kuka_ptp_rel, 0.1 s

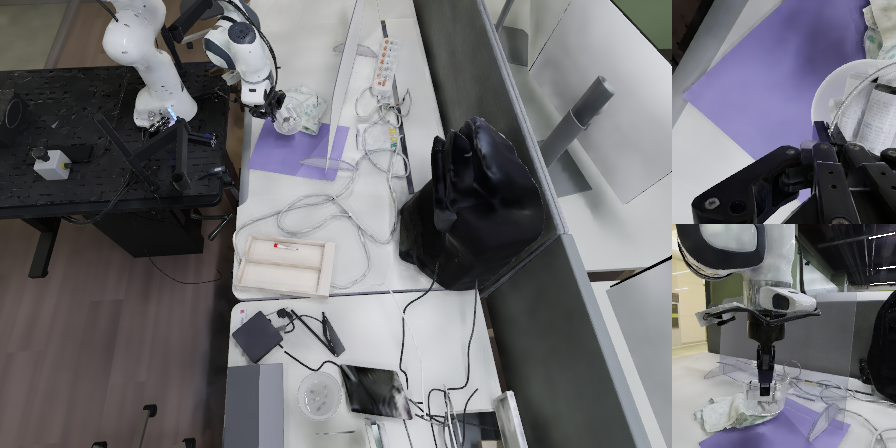R joints -14 -7 -10 -160 13 155 22, 360 -143 162, 8 9 -99, 83 54 11, 5. Camera 507 -1047 1150, 3 45 -89, 100 -7 0

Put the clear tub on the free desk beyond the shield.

PTP_REL {A1 0.77, A2 -0.49, A3 0.99, A4 -0.60, A5 0.09, A6 0.17, A7 0.79}
GRIP(0.0)
